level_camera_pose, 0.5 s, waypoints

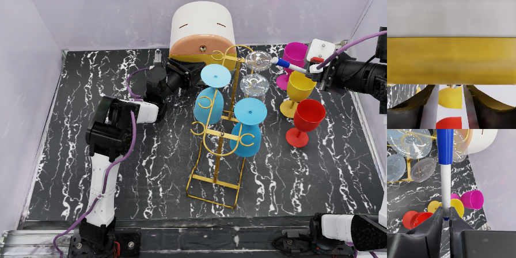R 244 552 466, -66 46 60, 30 -56 77, 9. L 0 819 724, 61 4 79, 1 -100 4, 32. Camera 951, -3 86 51, 100 3 0
R561638366434546560530444577009 L500705431561504579501400504032

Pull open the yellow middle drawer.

R561638366434546560530443577000 L500703427561502579500400502000
